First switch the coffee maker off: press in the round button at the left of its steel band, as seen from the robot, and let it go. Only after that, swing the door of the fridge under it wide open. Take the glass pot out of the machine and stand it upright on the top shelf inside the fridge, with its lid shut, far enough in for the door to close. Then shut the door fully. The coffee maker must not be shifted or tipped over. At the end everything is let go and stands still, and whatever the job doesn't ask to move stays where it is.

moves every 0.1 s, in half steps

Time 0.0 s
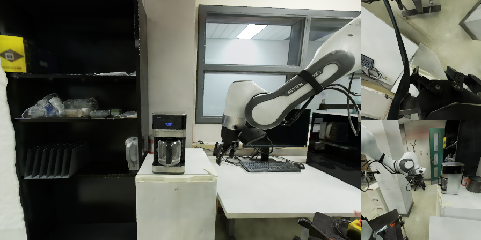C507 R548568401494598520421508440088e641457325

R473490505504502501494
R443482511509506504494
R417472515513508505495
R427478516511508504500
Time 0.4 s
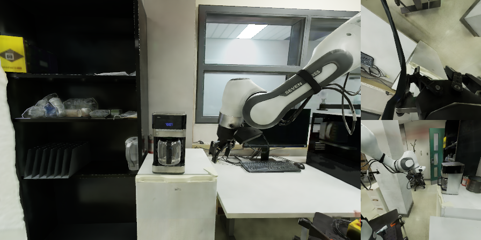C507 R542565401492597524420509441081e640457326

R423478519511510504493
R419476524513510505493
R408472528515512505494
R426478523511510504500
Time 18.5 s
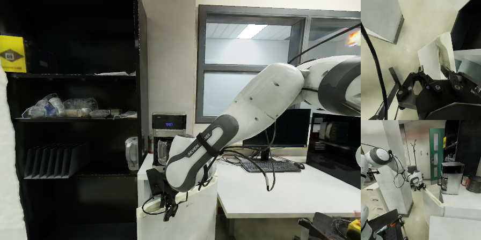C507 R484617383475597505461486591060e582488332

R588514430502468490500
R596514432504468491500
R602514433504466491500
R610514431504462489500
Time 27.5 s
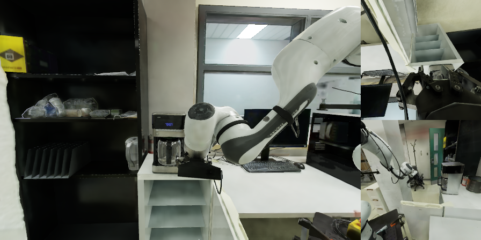C507 R512577400500580560400496505060e611465331

R440482553527494495500e442530492
R438480553527494495500e442532494
R435478556529494496500
R427472565534494495500
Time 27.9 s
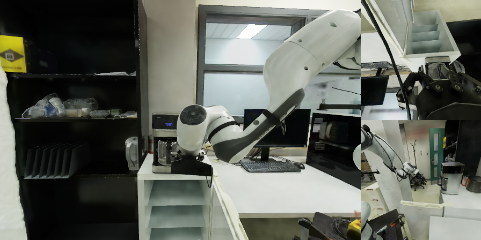C507 R505571408498571570400496502060e606467331

R439484547526494495500
R435484548526494495500
R432482553530492494500
R429476559532492494500
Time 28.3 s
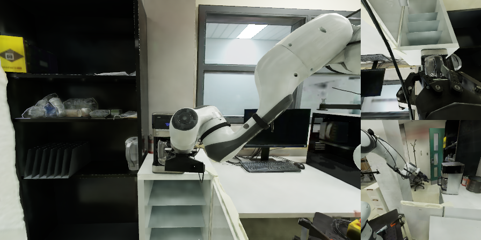C507 R499567416497562578400496499060e600471331

R439482549527494495500
R442486541524494495500
R446490536522494494500
R448490532522494494500
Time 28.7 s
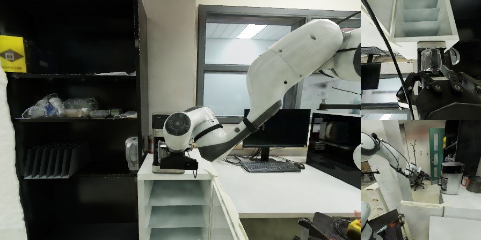C507 R493563423496554584400497497060e595474330

R454492527519496496500
R457496522517496495500
R462500517515496495500
R464500515513496497500
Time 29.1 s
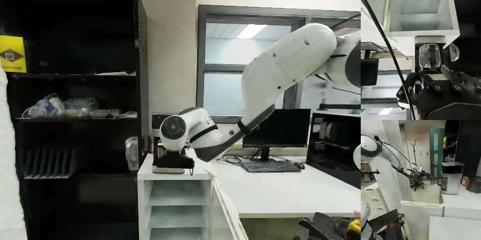C507 R490561427495548588400497496060e592477330

R465502513511496496500
R465500511511494496500
R465502511511494494500
R470504506509494496500
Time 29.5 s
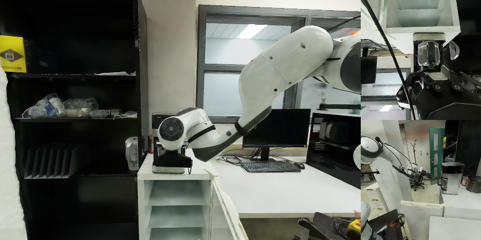C507 R488559429495545589400498496060e591478330

R473508501507496495500
R476510497505496495500
R476510495505496495500
R478510496505496495500
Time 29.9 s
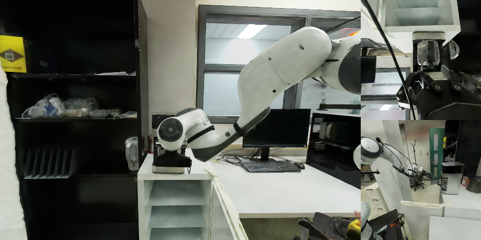C507 R488559430495544590400498495060e590479330

R478510496505496495500
R481510494505496497500
R485508495
R491502494
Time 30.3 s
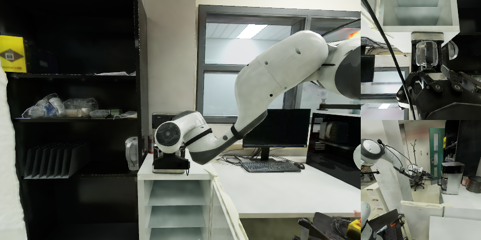C507 R485561429494543590400499494060e588481329

R496498497
R500496498
R502496500
hold
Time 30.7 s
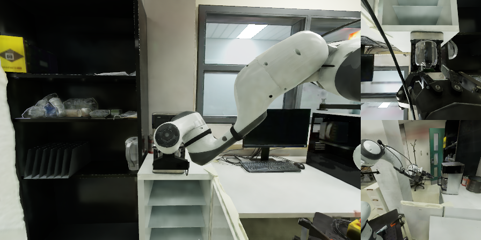C507 R485560429494542591400500494060e587481329

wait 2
R503502496
R503502496
R503502496
R503502496
R501512525494500499500
R501522553490500498500
R500532580488500500500
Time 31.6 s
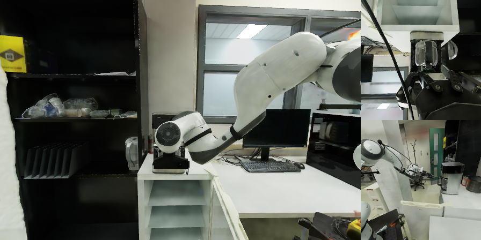C507 R485561432493543590400499493060e587482330

R497538593486502499500
R491532574488502498500
R485532564490502498500
R479532551492500498500
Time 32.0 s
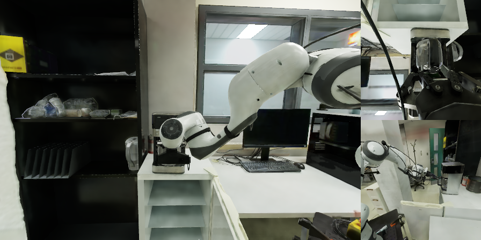C507 R487564444494547588400499493060e585484336

R479532545492500498500
R482530539492500498500
R482526537492502498500
R483522533494502499500
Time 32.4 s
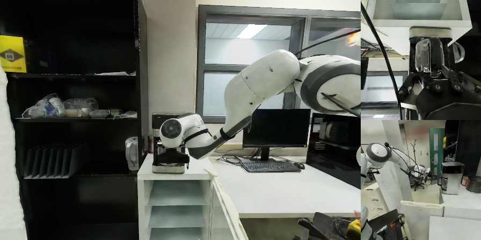C507 R486566449494549587400499493060e583487339

R484520529
R485518521
R486518520
R486518520
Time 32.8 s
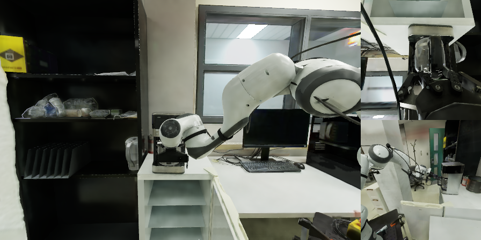C507 R485567452494548587400499494060e582488340

R487518524
R487520524
R488520520
R489518514
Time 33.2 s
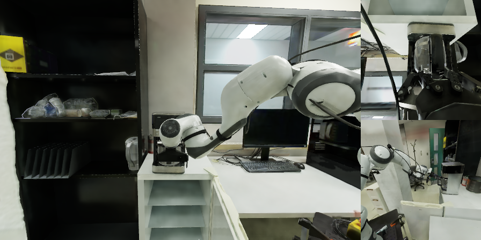C507 R485567454494548587400499494060e582489341

R488518508
R489516506
R489516506494500499500
R491516506494500499500
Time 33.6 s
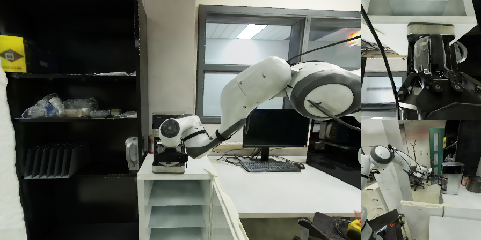C507 R485568454494549587400500494060e581490342

R493514507
R495510505
R495506503
hold
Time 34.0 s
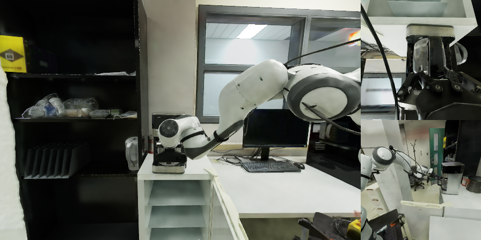C507 R484569455494551586400500494060e581491343

hold
hold
hold
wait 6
R502498498500500500460
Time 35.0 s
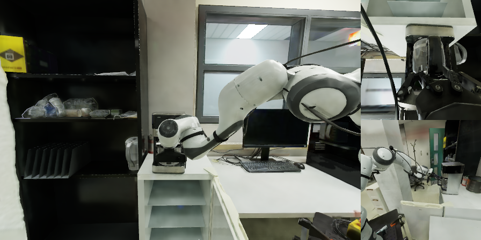C507 R483569455494551586400500494059e581492343

R502498498500500500460
R502498498500500500460
R502498498500500500460
R502498498500500500463
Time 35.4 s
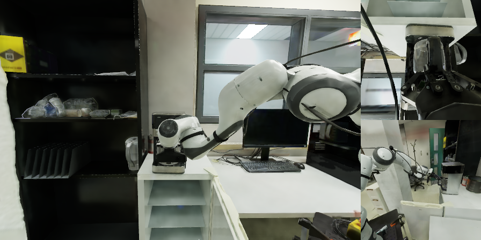C507 R483569455494551586400500493031e581491343

R502498498500500500469
R502498498500500500469
R502498498500500500469
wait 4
R504490493502500500490
R502482488504502501490
R503482466
R503482446
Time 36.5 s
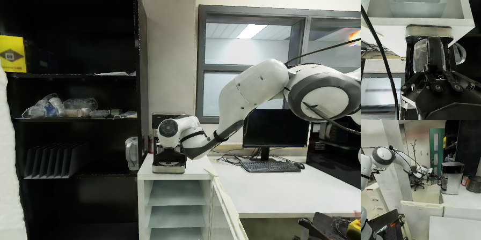C507 R483569453494551586400500493031e581491342

R506484422
R507486406
R511488418
R513490417
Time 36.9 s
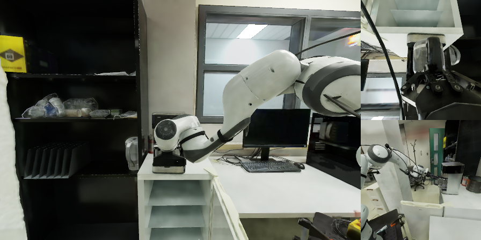C507 R482568441494551586400500493031e583487336

R515490417
R516488432506502501490
R515486426506502501490
R514484421506502501490
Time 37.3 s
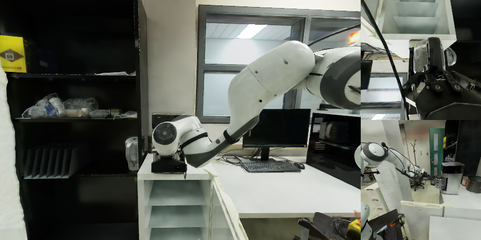C507 R482569429494551586400500493031e585484331

R512484433506502501490
R515482428508504502490
R516482422508506502490
R517480430508508502490
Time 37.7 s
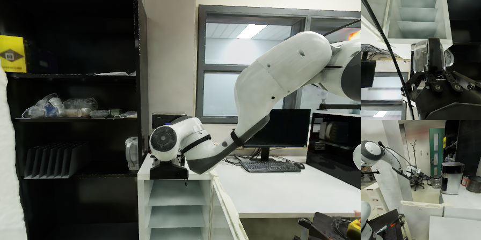C507 R483569417495551586400501493031e587482326

R519492426510510502490
R521504427511512504490
R520506441511512504490
R517524467511512504490
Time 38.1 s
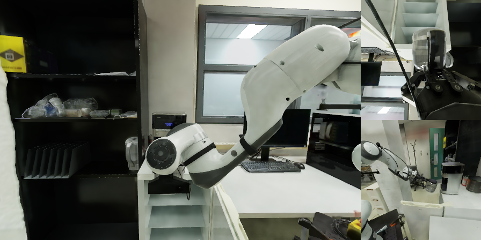C507 R486574405498549587400502496031e587482322

R512540492511512504490
R510560510513512505490
R505548517513510505490
R498554518513510505490
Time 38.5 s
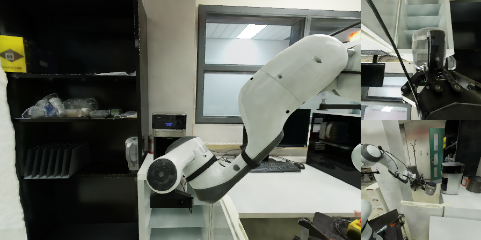C507 R490584404501548588400503500031e584485320

R492558519511508506490
R488566520511508506490
R482550519511506506490
R479556522511508506490
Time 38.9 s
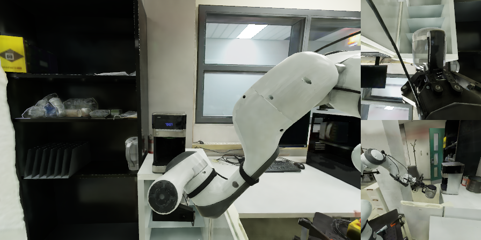C507 R493595404504546589400503502031e580491319

R477562524511508508490e457564511
R477574524509508508490e454574515
R477556524509506508490
R478558526511506506490
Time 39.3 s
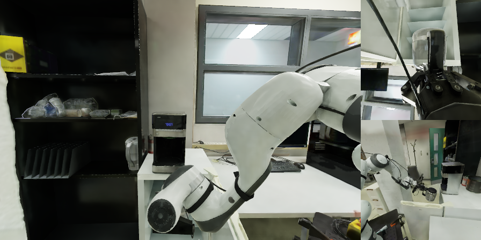C507 R493607405506545589400503505031e575498319

R478562526511506506490
R478574526511508506490
R477560524511506506490
R479566524511508506490
